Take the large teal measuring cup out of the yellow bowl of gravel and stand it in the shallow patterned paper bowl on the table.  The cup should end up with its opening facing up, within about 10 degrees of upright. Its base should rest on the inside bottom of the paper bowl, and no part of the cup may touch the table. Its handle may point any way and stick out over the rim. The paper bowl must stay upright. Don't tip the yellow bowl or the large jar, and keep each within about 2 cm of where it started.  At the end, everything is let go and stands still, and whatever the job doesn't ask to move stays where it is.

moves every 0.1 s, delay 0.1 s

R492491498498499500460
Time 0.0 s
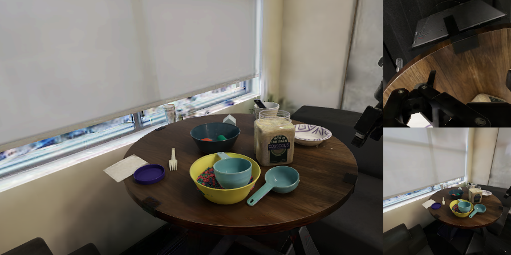C522 R602574382478596517415489449089e684494273

R483482497497498499460
R464472495494496498460
R448465493491495498460
R431466493488494497464
R422470495486493497474
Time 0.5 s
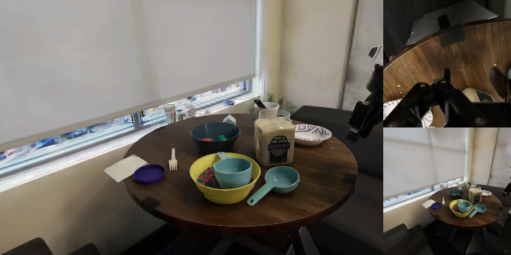C522 R594567380477597513417488445051e682492277

R415477498485493496484
R412483500485493495495
R411490503485494495500
R410494504485494495500
R410498505485493496500
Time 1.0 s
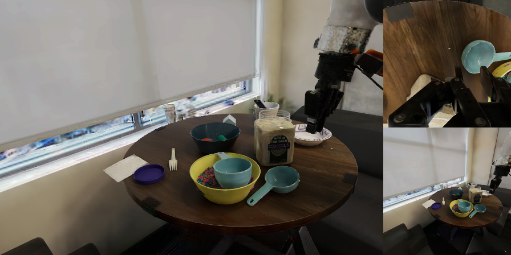C522 R566560378480598498422483440030e666483297

R410501506485493496500
R418505508486494496500
R426507509487495496500
R441507509489496497500
R452506508491497498500
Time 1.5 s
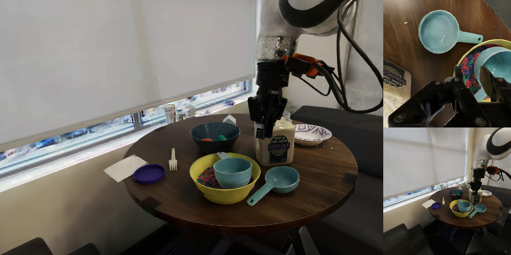C522 R538563380485597483427477436030e643483317

R465502505493498499500
R475499503494499499500
R484495500495499500500
R490493498496499500500
R493492497
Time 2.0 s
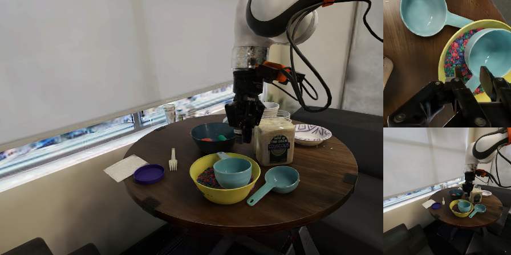C522 R528567383487597477428475435030e632487326

R495493496
R495493496
R496494496
R496496497
R497498498
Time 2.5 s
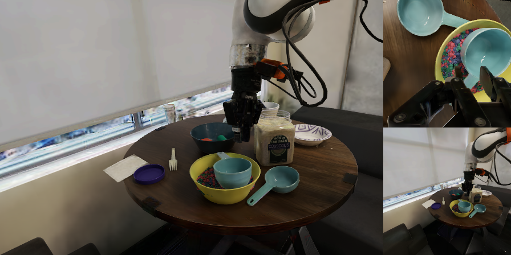C522 R527565382487596475428474435030e631488327

hold
hold
hold
hold
hold
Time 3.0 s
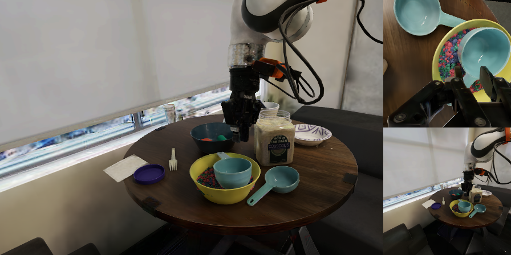C522 R526565382487596474428473436030e630488328

hold
R502509497501500499500
R503518494
R503529492501500497500
R503538491502500497500
R500538493503501498500
R500535495504501499500
R501527497504501499500
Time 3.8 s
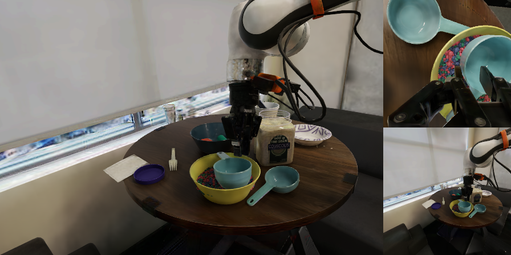C522 R526575378491596472428474435030e629489328

R502521498504501500500
R502515500504501500500
R502512501504501500500
R502509501504501500500
R502507502504501500500
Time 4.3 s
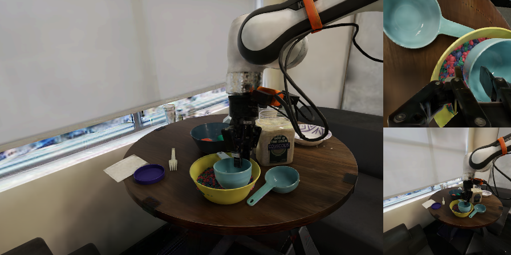C522 R526580377491596472428474435030e628489328

R501506502504501500469
R501505502504501500469
R501505503504501500472
R502505503504501500482
R503505502503501500493
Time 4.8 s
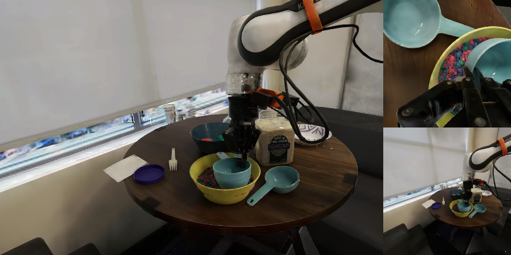C522 R526580377490596473428474435006e628489328

R504504501
R504504500
R504504500
R504504500
R504504501
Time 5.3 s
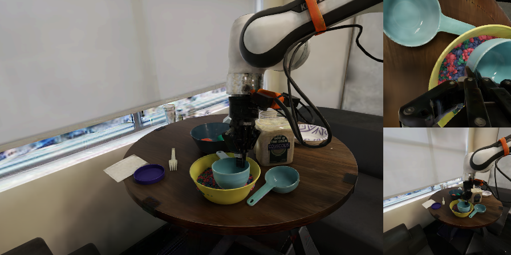C522 R525580377489596475428475435004e629489327

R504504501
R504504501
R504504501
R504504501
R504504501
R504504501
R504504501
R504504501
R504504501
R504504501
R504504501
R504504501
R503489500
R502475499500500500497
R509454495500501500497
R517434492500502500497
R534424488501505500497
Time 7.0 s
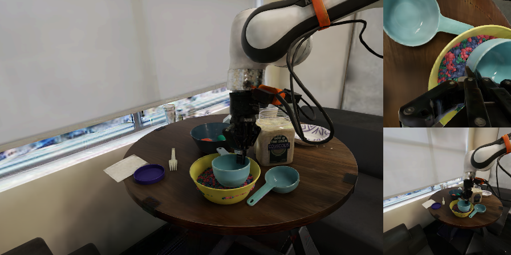C522 R526576377489597477427476436004e631488325

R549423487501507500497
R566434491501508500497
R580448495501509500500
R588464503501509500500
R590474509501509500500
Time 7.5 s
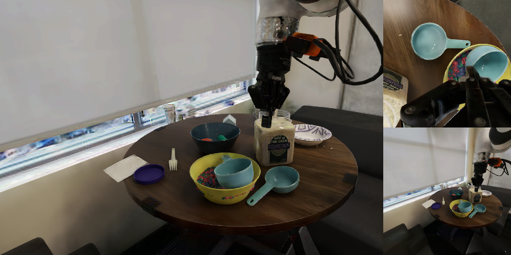C522 R543552375486597481422478442000e646482315

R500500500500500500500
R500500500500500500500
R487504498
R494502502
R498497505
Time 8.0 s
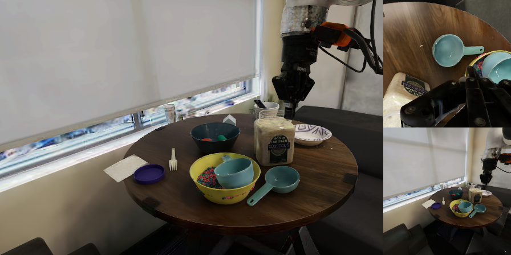C522 R553550376486598484419479445000e654481308

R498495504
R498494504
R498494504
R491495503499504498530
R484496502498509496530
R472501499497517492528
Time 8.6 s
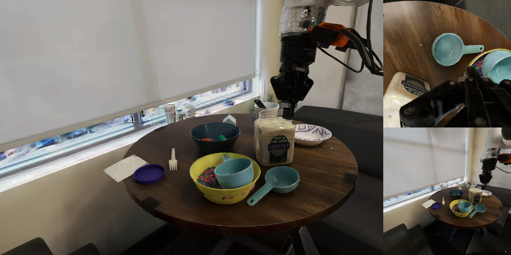C522 R552550376485598484417479448007e652482309

R462506495496522488518
R456513493494525485509
R452517493494528483500
R457520495494526484500
R462521496494524485500
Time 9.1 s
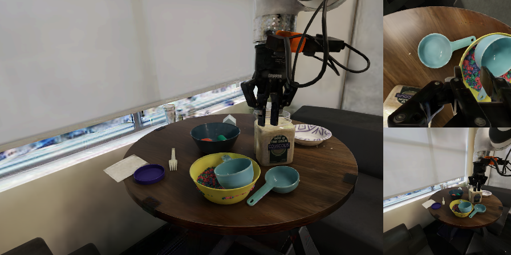C522 R539553375493599484404489476031e642483316

R472518497495519488500
R479514498496516490500
R487508497497511492500
R492504496497508494500
R496500495498504496500
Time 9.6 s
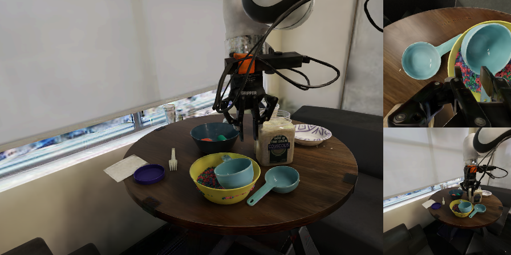C522 R529561375501598481400501500031e631487325

R498498495498502497500
R500497495498500497500
R500497494498500497500
R500497495498499497500
R500498495498499497500
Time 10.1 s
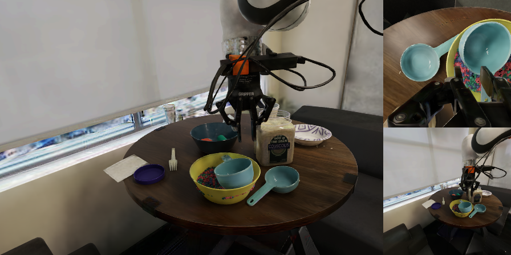C522 R529561375501598480400502502031e630488326

R499498496
R499499497
hold
hold
hold
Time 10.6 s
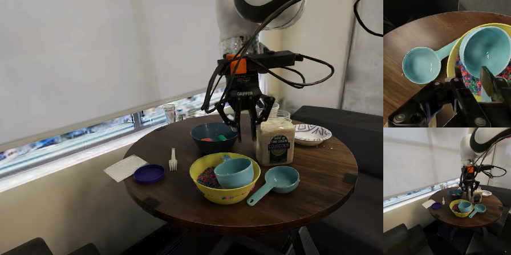C522 R529561374504598478400504501031e628489326

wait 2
R500507497501500500500
R500515493502500499500
R501527490504500498500
R502537488505500498500
R502538489504500499500
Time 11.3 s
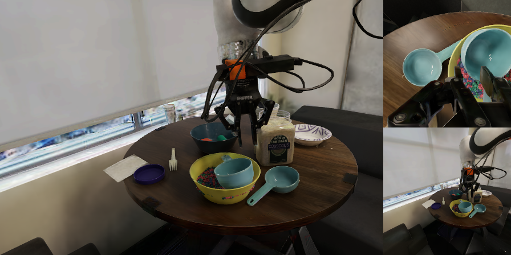C522 R529565372507598480400507501031e628489326

R503535492503500500500
R503528495
R503522498
R503517498502501503500
R502513499502500503500
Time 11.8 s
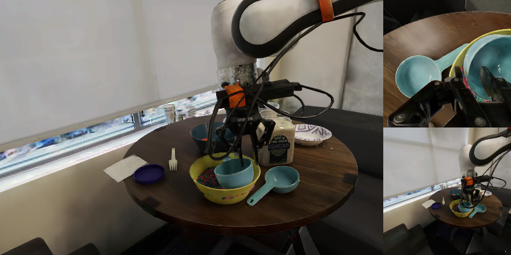C522 R529575369509598482400509501031e627489325

R502509499
R502505499
R502503499501500502469
R502503499501500502469
R503502498501500502472
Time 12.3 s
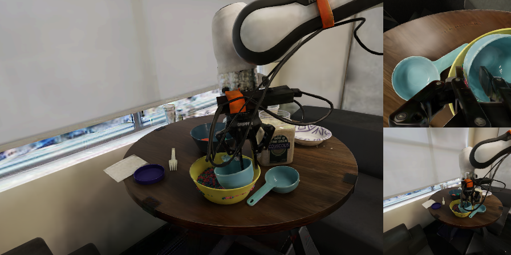C522 R529577369508598482400508501023e627489325

R503501498501500502482
R503499498501500501493
R503500500500500500495
R502501501499500500495
R501501502
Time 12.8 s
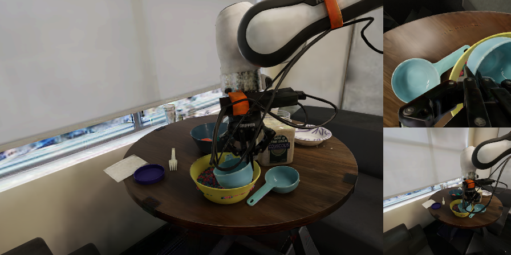C522 R529577368506598484400507501005e629488324

R501501503
R501501503
R501501503
R501501502
R501501502
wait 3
